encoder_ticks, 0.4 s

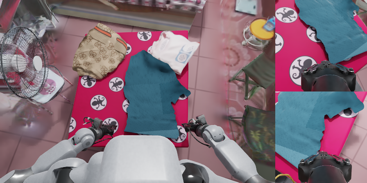R joints -117 21 45 116 60 -35 -8, 275 -318 53, 31 32 -89, 40 -90 -19, 0. L joints 83 -30 -5 -135 -71 41 -24, 253 110 98, 33 -44 -84, -46 -85 27, 0. Camera 79 -30 1277, 33 1 -94, 1 -100 0
717,2286,2560,3370,2727,1653,1952,0,2991,1705,1996,516,1242,2519,1777,0

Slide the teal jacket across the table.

685,2246,2565,3370,2765,1688,1977,0,2902,1697,2113,557,1242,2497,1768,0
